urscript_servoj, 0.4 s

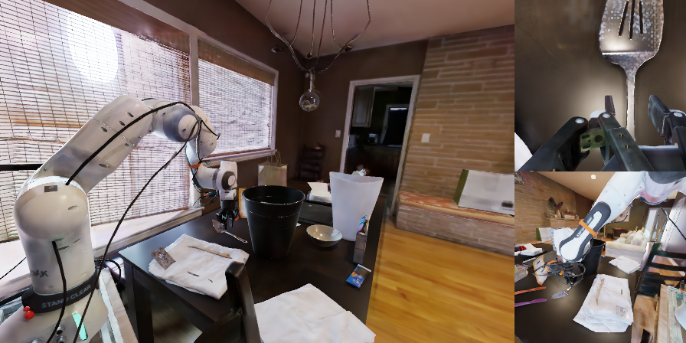R joints 1 41 17 -103 -18 141 115, 618 187 47, -1 0 -100, 100 6 -1, 39. Camera 8 -625 549, 69 69 -20, 71 -70 3
servoj([0.0107, 0.7101, 0.2992, -1.8053, -0.3125, 2.4580, 2.0057])
rq_move(143)

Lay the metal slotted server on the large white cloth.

servoj([0.0344, 0.7765, 0.2707, -1.7725, -0.3367, 2.4959, 1.9970])
